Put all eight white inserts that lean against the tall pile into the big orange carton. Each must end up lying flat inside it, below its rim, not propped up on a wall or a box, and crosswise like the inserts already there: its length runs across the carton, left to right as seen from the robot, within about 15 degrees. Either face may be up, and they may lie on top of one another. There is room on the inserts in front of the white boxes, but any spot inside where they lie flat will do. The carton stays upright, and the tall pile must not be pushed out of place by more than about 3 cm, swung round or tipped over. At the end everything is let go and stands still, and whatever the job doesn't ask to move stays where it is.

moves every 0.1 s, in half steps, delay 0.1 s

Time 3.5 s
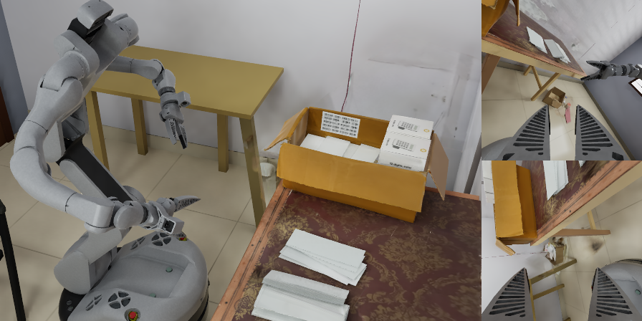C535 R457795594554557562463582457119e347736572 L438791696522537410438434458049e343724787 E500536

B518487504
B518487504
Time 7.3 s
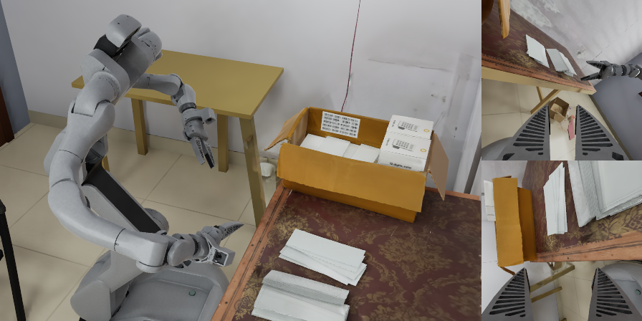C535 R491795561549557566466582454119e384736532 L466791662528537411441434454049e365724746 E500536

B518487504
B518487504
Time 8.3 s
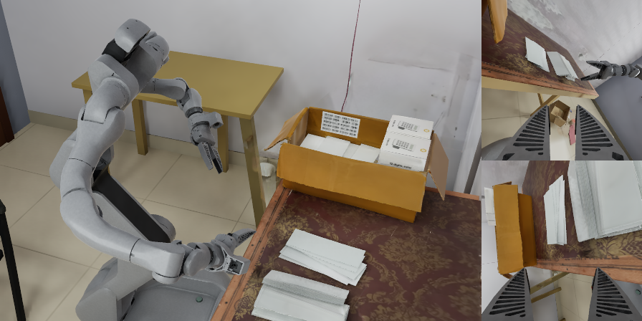C535 R501795553548557567467582454119e394736522 L473791653530537412442434453049e372724736 E500536

B518487504
B517487504
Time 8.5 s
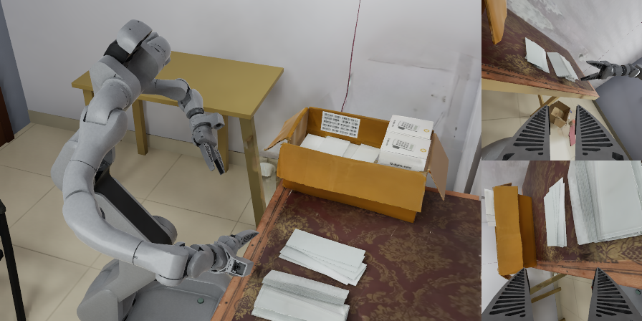C535 R503795552548557567467582454119e396736520 L475791652530537412442434452049e373724734 E500536

B517486504
B517486504
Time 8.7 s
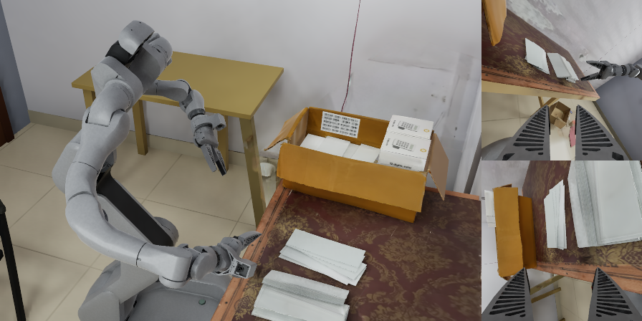C535 R505795550548557567467582454119e398736518 L477791650530537412442434452049e374724732 E500536

B518486504
B518486504
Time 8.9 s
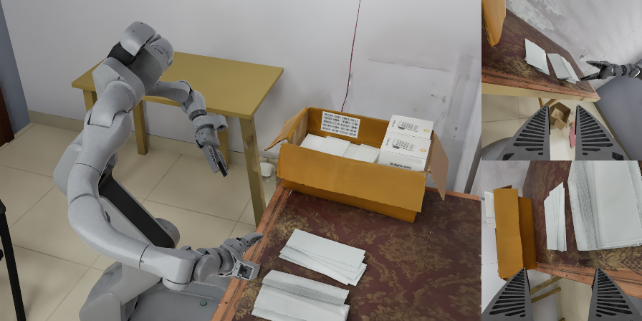C535 R507795549547557567467582453119e400736516 L478791648531537412442434452049e375724730 E500536

B518486504
B518486504
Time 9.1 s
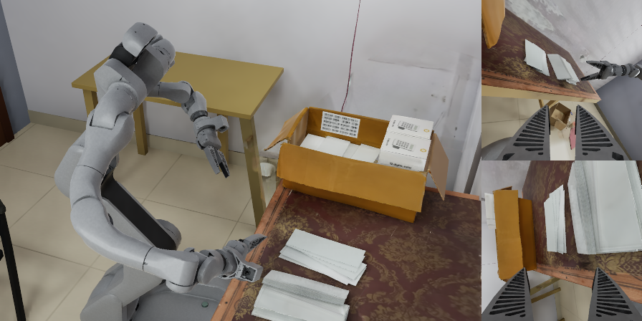C535 R509795547547557567468582453119e402736514 L480791647531537412442434452049e377724728 E500536

B518487504
B518487503
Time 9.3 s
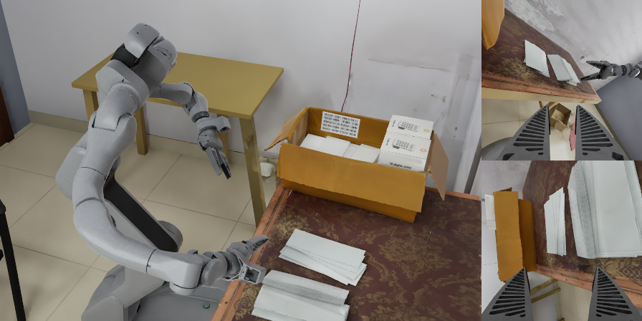C535 R511795545547557568468582453119e404736512 L481791645531537412443434452049e378724726 E500536

B517487503
B517487504
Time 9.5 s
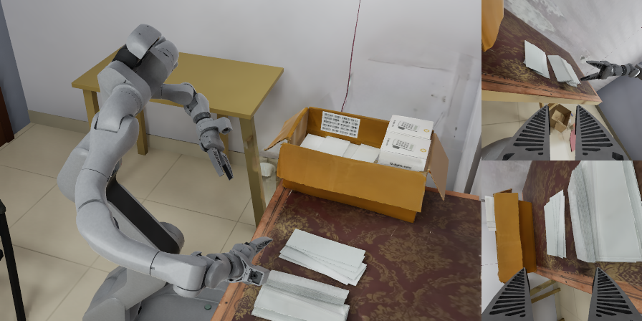C535 R513795544547557568468582453119e406736510 L483791643532537413443434451049e379724724 E500536

B517486504
B517486504
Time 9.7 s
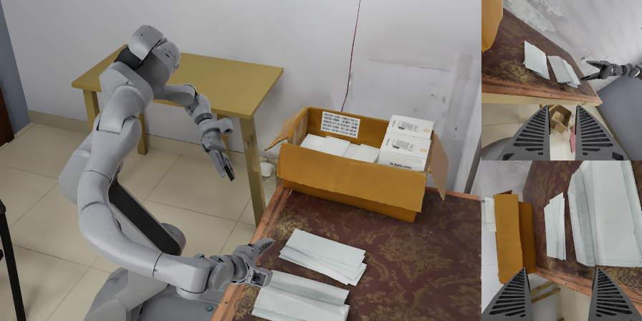C535 R515795542546557568468582453119e408736508 L485791642532537413443434451049e381724722 E500536

B518486504
B518486504
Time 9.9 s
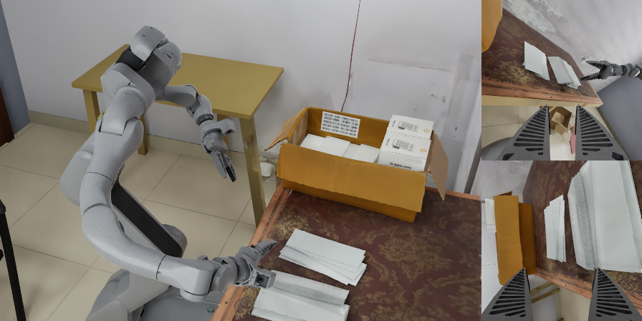C535 R516795541546557568468582453119e410736507 L486791640532537413443434451049e382724720 E500536

B518486504
B518487504
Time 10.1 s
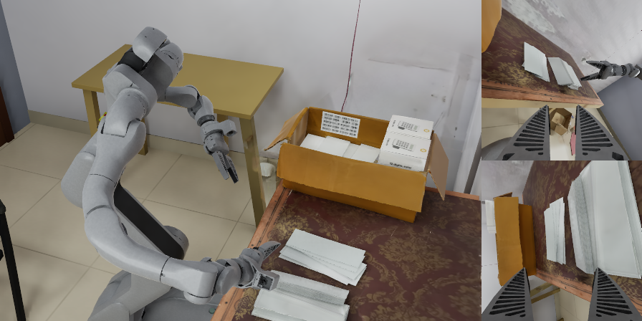C535 R519795539546557568468582453119e412736504 L488791638533537413443434451049e383724717 E500536

B518487503
B518487503
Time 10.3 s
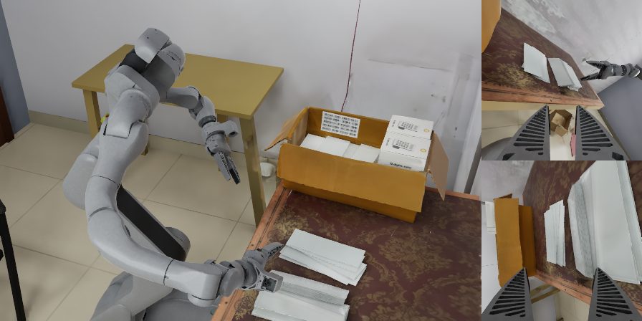C535 R520795538546557568469582453119e414736503 L489791637533537413443434451049e384724716 E500536

B518486504
B517486504
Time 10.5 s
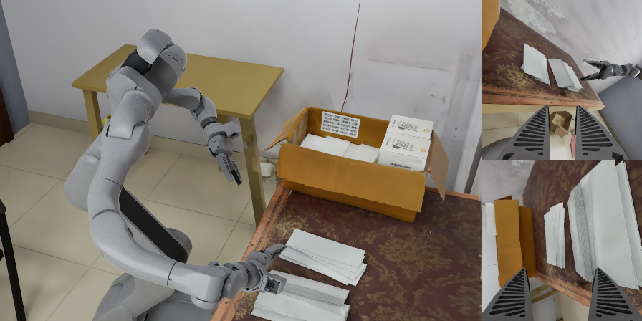C535 R523795536546557569469582453119e417736501 L491791635533537413444434450049e386724713 E500536

B517486504
B517486504
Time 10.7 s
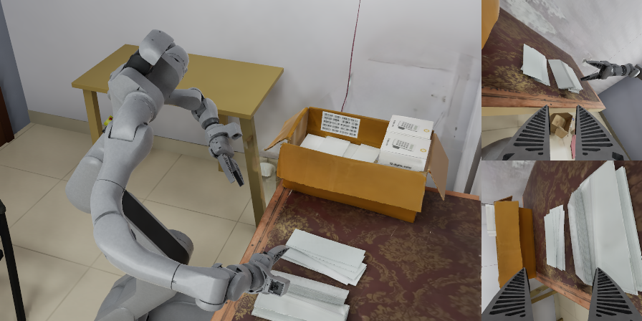C535 R525795534545557569469582452119e419736499 L493791633534537413444434450049e388724711 E500536

B517487504
B518487504
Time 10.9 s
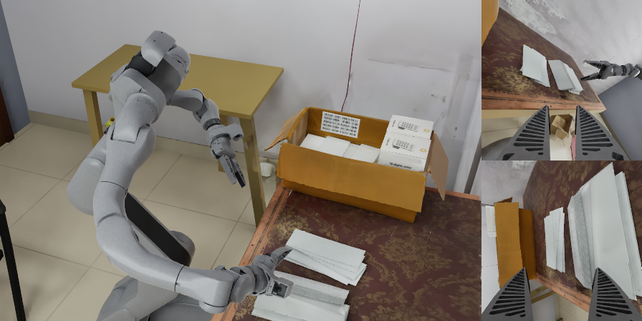C535 R526795533545557569469582452119e420736497 L494791632534537413444434450049e388724710 E500536

B518487504
B518486504
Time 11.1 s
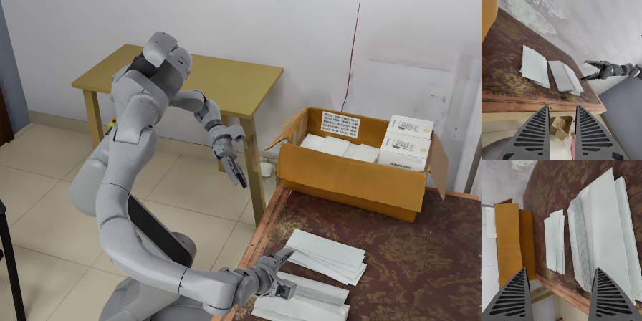C535 R528795532545557569469582452119e423736495 L496791630534537414444434450049e390724707 E500536

B518486503
B518486503
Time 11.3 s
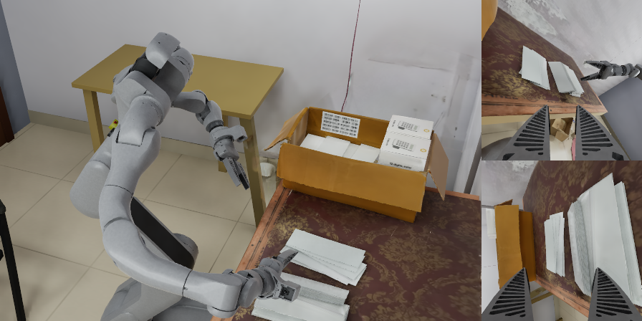C535 R531795530544557569469582452119e425736493 L498791628535537414444434450049e392724705 E500536

B517486504
B517486504
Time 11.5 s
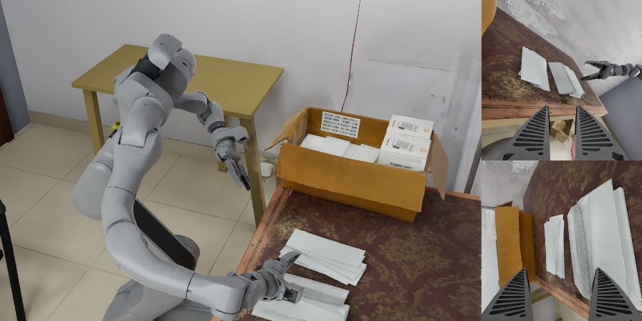C535 R532795529544557569470582452119e427736491 L499791627535537414445434450049e393724704 E500536

B517487504
B513490503
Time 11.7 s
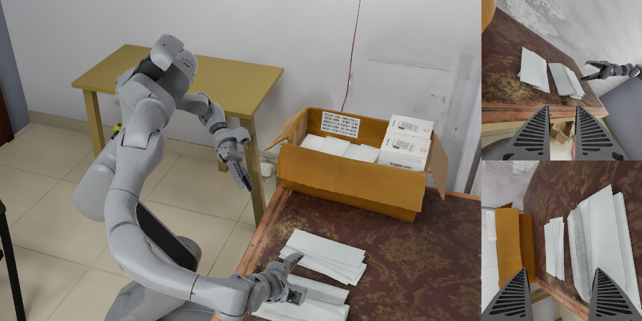C535 R535795527544557569470582452119e429736489 L501791625535537414445434449049e394724701 E500536

B510492502
B506495501
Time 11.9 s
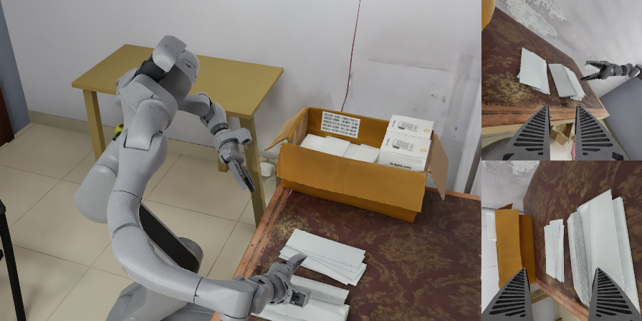C535 R536795526544557570470582452119e431736488 L502791624535537414445434449049e395724700 E500536

hold
hold
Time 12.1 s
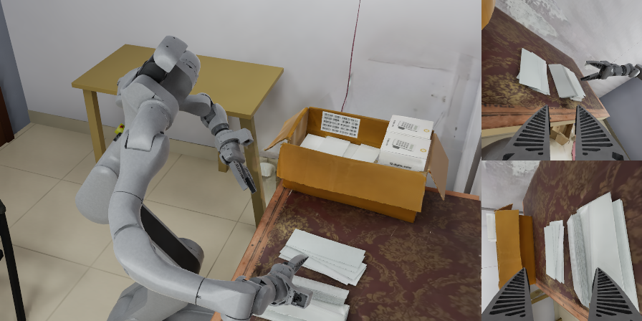C535 R537795525544557570470582452119e432736487 L503791623535537414445434449049e396724699 E500536

hold
hold
R501510504502498500460
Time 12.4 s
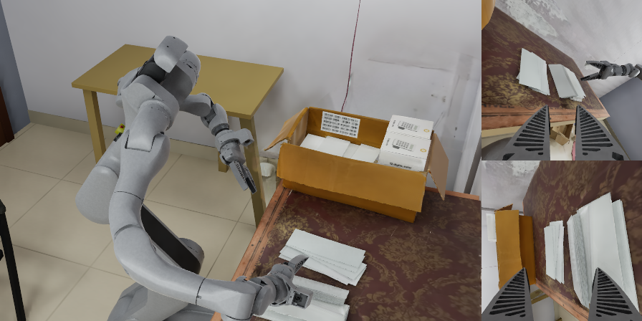C535 R537795525544557570470582452119e432736487 L503790623535537414445434449049e396724699 E500536

R503520505502494500460
R507542513504486499460
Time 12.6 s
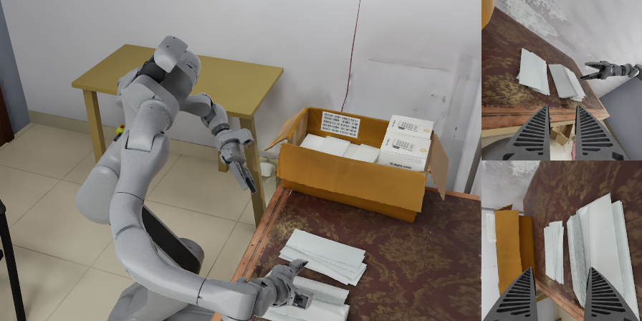C535 R537797525543557570470582452086e434737487 L503790623535537414445434449049e396724699 E500536

R516552517505482495466
R527540511507484492476
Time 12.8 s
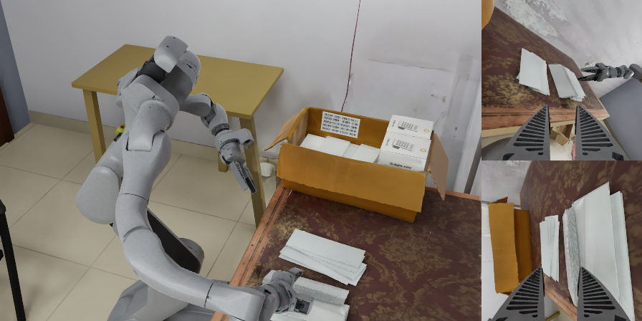C535 R537804527539556573473583451055e439738488 L503790623535537414445434449049e396724699 E500536

R526534515507484494500
R525516511505490495500e549486498
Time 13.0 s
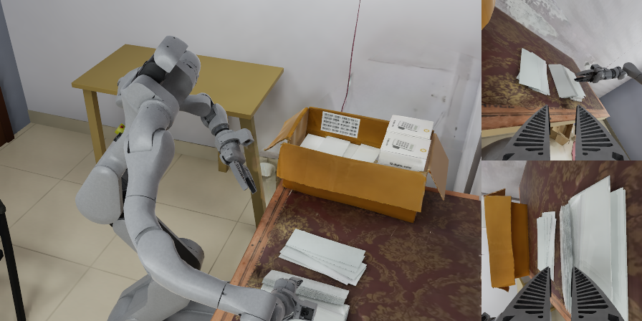C535 R537810528534554577477584451039e445739490 L503790623535537414445434449049e396724699 E500536

R527502502503496493500e529482492
R522500487
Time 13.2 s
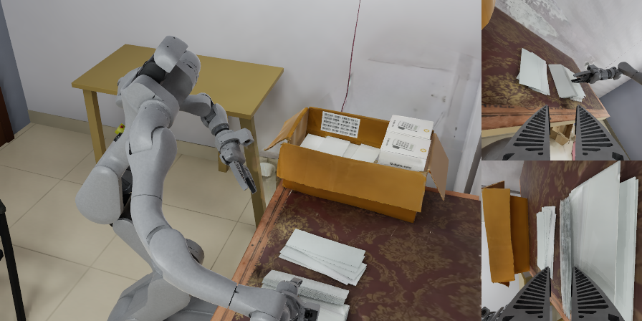C535 R538812531531553579479585452039e449738490 L503790623535537414445434449049e396724699 E500536

R511508494
R504514499
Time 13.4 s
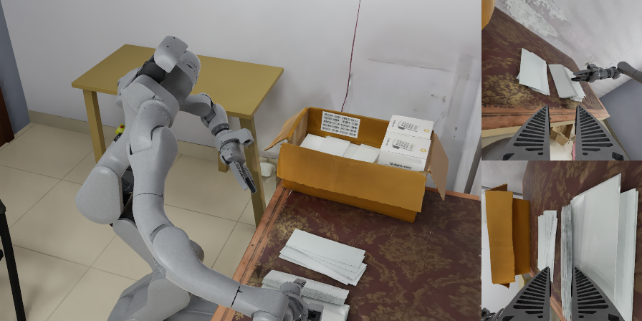C535 R540812530533552579481585452039e451737489 L503790623535537414445434449049e396724699 E500536

R500514500
R500512500e505488493
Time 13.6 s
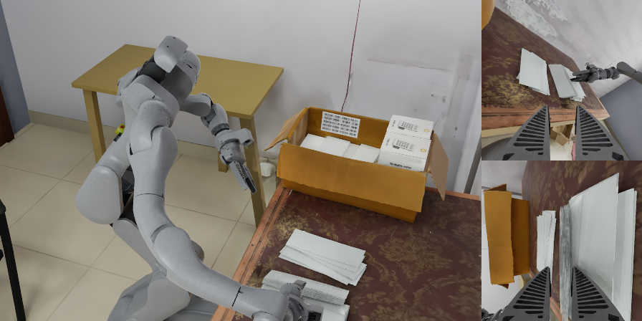C535 R540813530533552579481585452039e451737490 L503790623535537414445434449049e396724699 E500536

R500512500e504486491
R505510487
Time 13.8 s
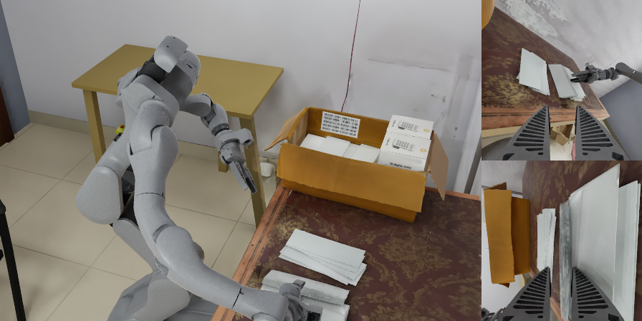C535 R540814531532551580481586453039e451737489 L503790623535537414445434449049e396724699 E500536

R504512489
R500512492
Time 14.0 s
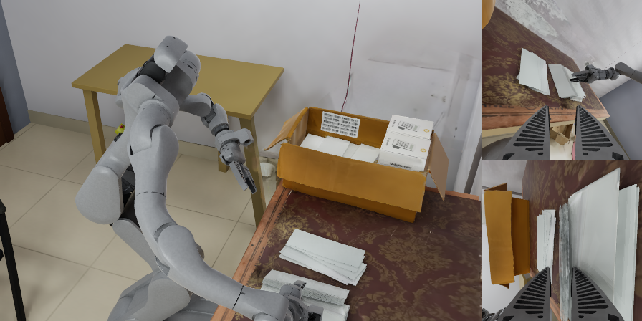C535 R541814531533551580481586453039e452736489 L503790623535537414445434449049e396724699 E500536

R499512494
R499512494
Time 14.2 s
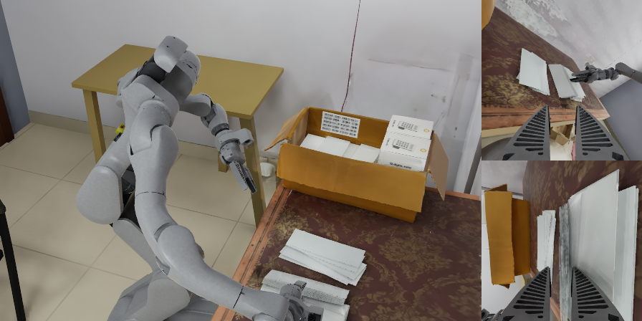C535 R541814530533551580481586453039e452736489 L503790623535537414445434449049e396724699 E500536

R499512494
R497512495
R497512495
R497512495
R497512495
R497512495
R497512495
R497512495
R497512495
R497512495
R498506498
R496500501
R497500503
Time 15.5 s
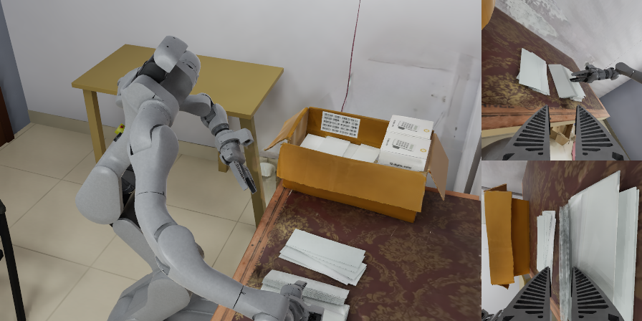C535 R541814530533551579481586452039e452736489 L503790623535537414445434449049e396724699 E500536

R497502505
R498502509
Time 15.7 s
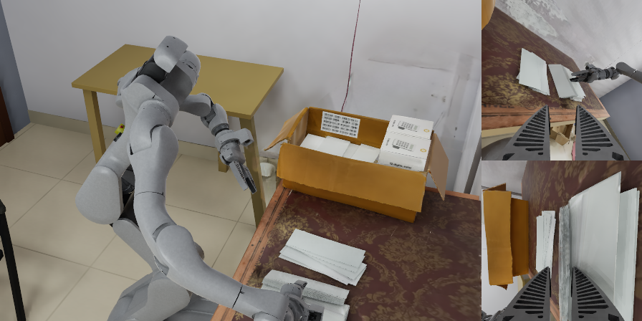C535 R541814531533552579481585451039e451736489 L503790623535537414445434449049e396724699 E500536

R498500511e500488492
R498502511e500486492
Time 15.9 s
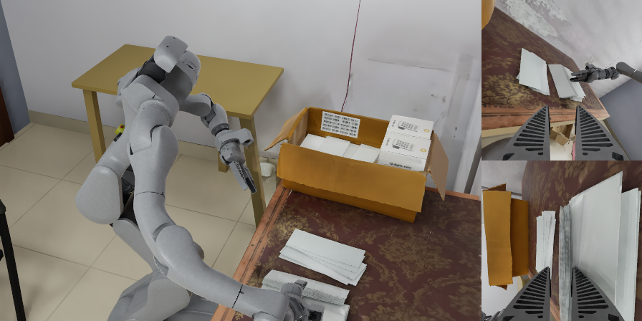C535 R541814532533552579481586452039e451736488 L503790623535537414445434449049e396724699 E500536

R506500499
R507498503
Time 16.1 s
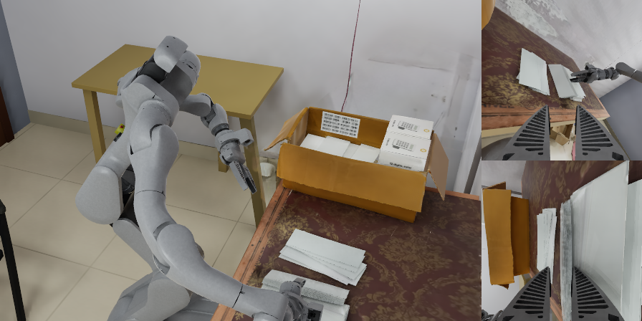C535 R541814533533551579480586452039e450735488 L503790623535537414445434449049e396724699 E500536

R506498507
R506496507498500500500
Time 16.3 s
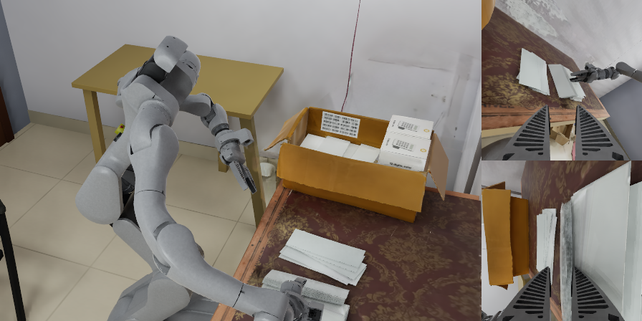C535 R541814533533552579480585452039e450734487 L503790623535537414445434449049e396724699 E500536

R506494511497500503500
R503490516495500503500e493482487
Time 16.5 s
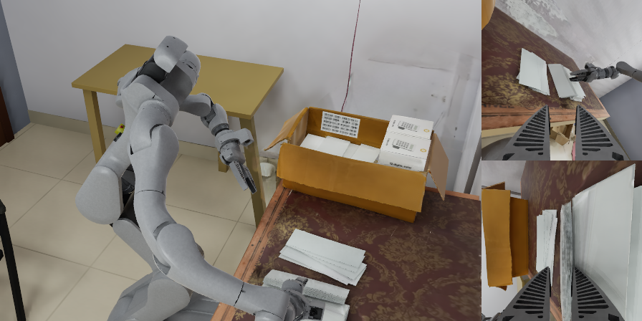C535 R542814534533553578480585450039e450734487 L503790623535537414445434449049e396724699 E500536

R499488516491500504500e490476482
R510484510483500506500
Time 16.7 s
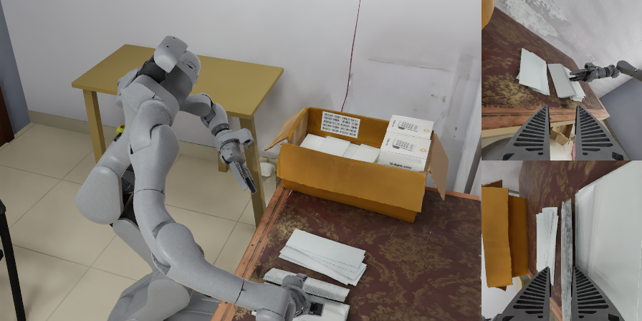C535 R542813536532555577479583449040e450733486 L503790623535537414445434449049e396724699 E500536

R512480518479500507500
R510478527473498510500
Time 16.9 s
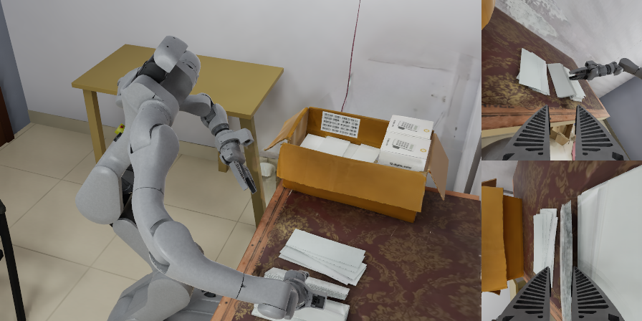C535 R543812538531561573476579443040e449731485 L503790623535537414445434449049e396724699 E500536

R512482526468498511500
R515480532464498512500
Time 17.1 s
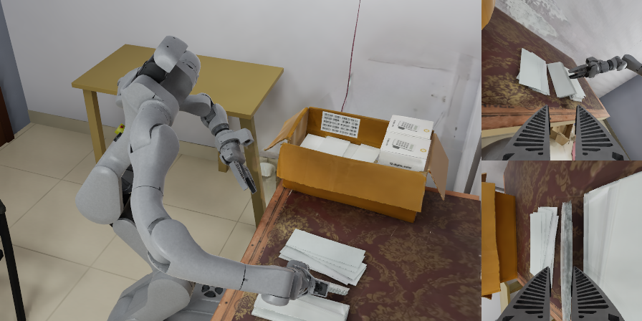C535 R544810540527570566473572436040e449729483 L503790623535537414445434449049e396724699 E500536

R518482535462500514500
R522480536466500511500
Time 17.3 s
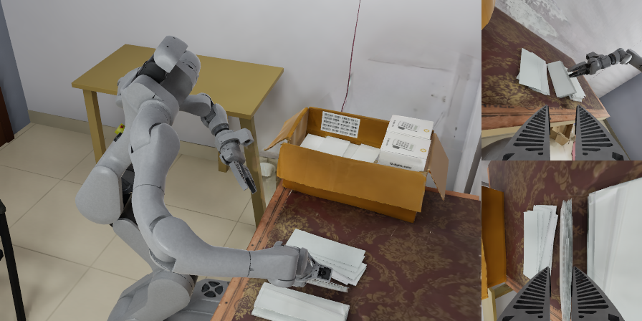C535 R544810543524577559471564429040e450727483 L503790623535537414445434449049e396724699 E500536

R525478540469498509500
R523482540475498507500
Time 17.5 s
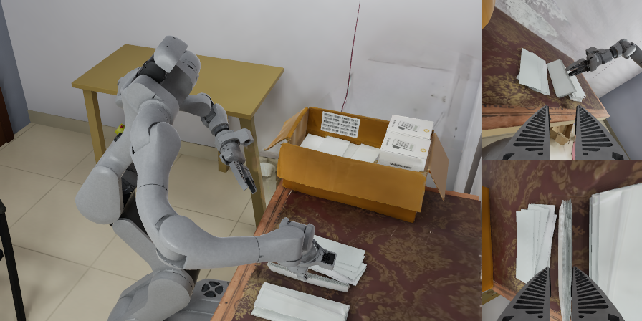C535 R546809545520586548467552421040e454727483 L503790623535537414445434449049e396724699 E500536

R521484541479498507500e560484514
R514490530485500505500e549468502
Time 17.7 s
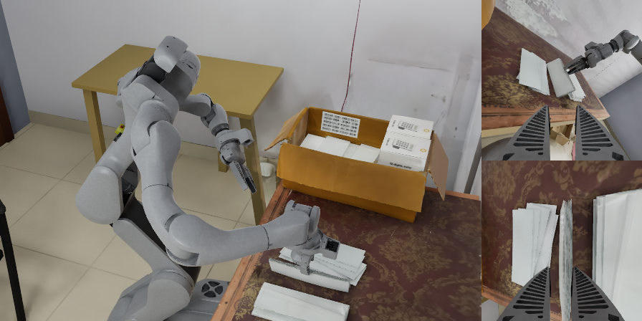C535 R546809549515592537465540415040e460727486 L503790623535537414445434449049e396724699 E500536

R528478515489500498500
R522490510492500500500
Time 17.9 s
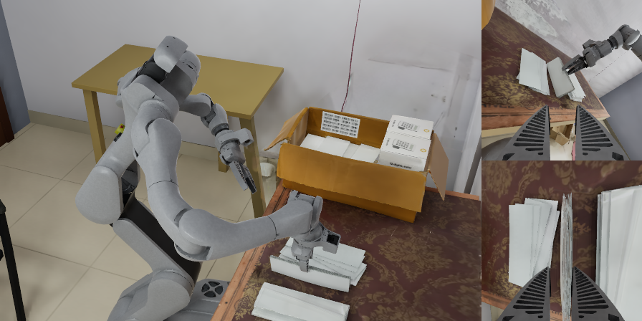C535 R547809552513594533464535413040e465724486 L503790623535537414445434449049e396724699 E500536

R513504512492500502500
R516514507490500500500
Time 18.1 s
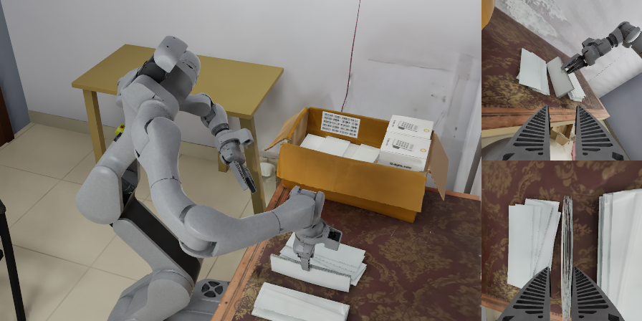C535 R548809553512595530464532412040e468722486 L503790623535537414445434449049e396724699 E500536

R513526505488500502500
R513530503488500502500
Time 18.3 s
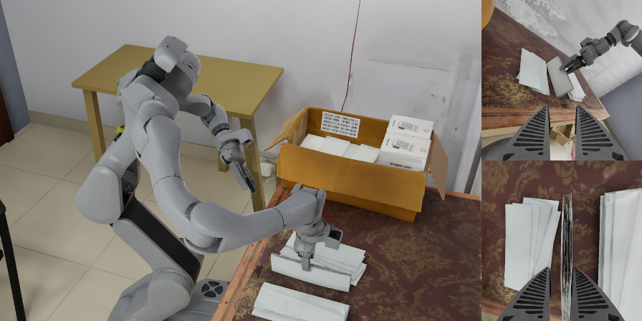C535 R548811553511595528464530412040e470721487 L503790623535537414445434449049e396724699 E500536

R516524501490500500500
R510518500
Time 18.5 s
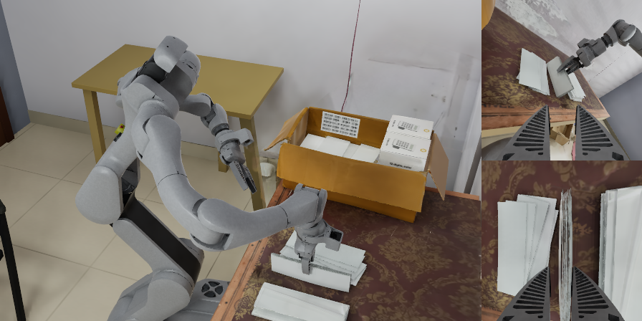C535 R549815554509597523463525410040e473720488 L503790623535537414445434449049e396724699 E500536

R508512500
R506508499e507482496
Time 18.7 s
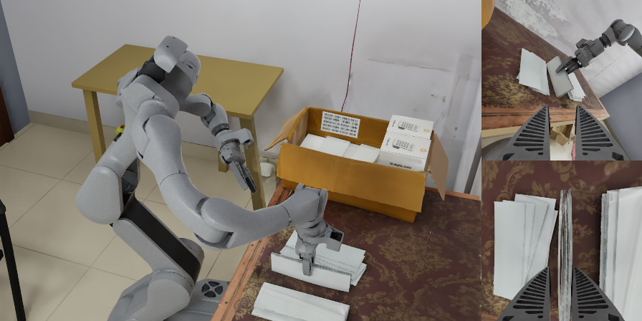C535 R549817554509597522464523410040e475720489 L503790623535537414445434449049e396724699 E500536

R502506500e505482495
R514490499
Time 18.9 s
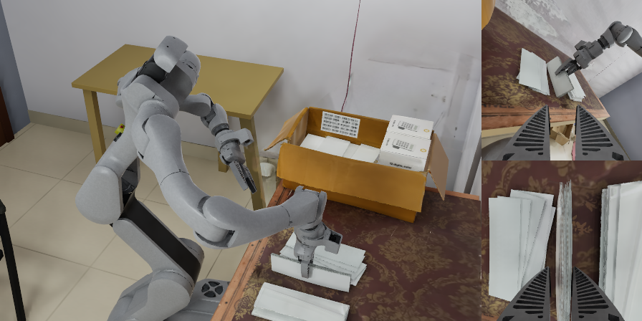C535 R548819554508597521464523410040e475719489 L503790623535537414445434449049e396724699 E500536

R507494503
R503496503
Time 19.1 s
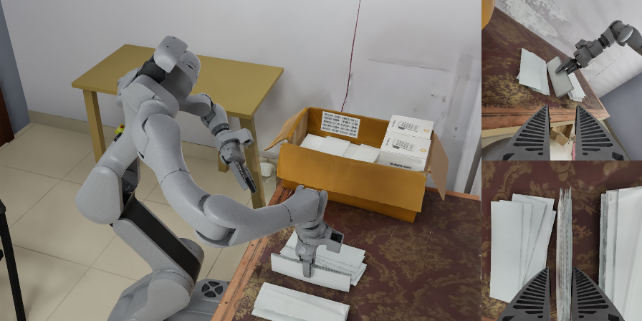C535 R549818553509597521464523410040e475718488 L503790623535537414445434449049e396724699 E500536

R503496503
R502498502
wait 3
R500498500500500500494
R500498500500500500494
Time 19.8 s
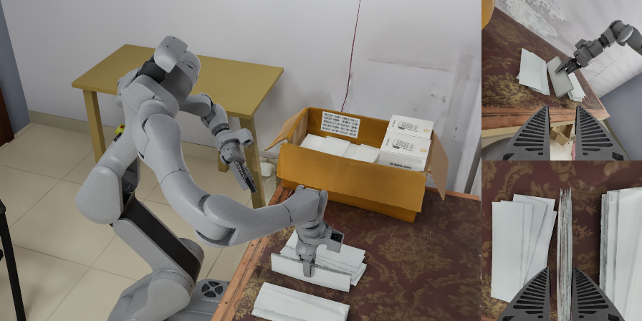C535 R549818554509597521464523410038e475718488 L503790623535537414445434449049e396724699 E500536

R502500500500500500488
R500500500500500500488
